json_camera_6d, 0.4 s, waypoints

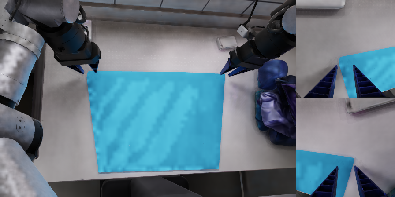R 269 -87 790, -44 31 84, 90 8 44, 37. L -182 -86 706, 9 32 94, 100 -6 -7, 38. Camera 724, 18 -22 -96
{"right": {"position": [0.269, -0.087, 0.790], "rotation": [-0.069, -0.946, 0.315, 0.896, 0.080, 0.436], "gripper": 0.037}, "left": {"position": [-0.182, -0.086, 0.706], "rotation": [-0.034, -0.944, 0.328, 0.996, -0.061, -0.073], "gripper": 0.038}}

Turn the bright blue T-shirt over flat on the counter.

{"right": {"position": [0.273, -0.097, 0.796], "rotation": [-0.067, -0.915, 0.398, 0.904, 0.113, 0.413], "gripper": 0.038}, "left": {"position": [-0.187, -0.096, 0.709], "rotation": [-0.069, -0.912, 0.405, 0.994, -0.098, -0.051], "gripper": 0.038}}
